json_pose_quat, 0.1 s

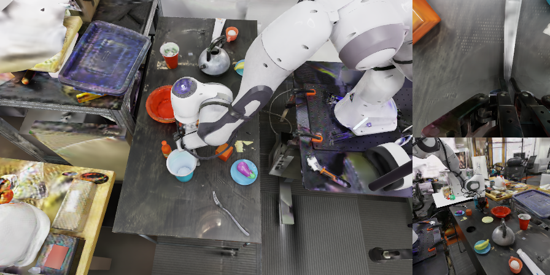R 610 128 16, 0 0 -100, 95 32 0, 7. Camera 524 568 943, 3 -44 -90, -100 -5 -1
{"arm": {"position": [0.610, 0.128, 0.016], "rotation": [0.001, -0.584, -0.812, 0.001], "gripper": 0.007}}

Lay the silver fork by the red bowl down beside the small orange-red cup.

{"arm": {"position": [0.604, 0.128, 0.023], "rotation": [0.001, -0.584, -0.812, 0.002], "gripper": 0.000}}
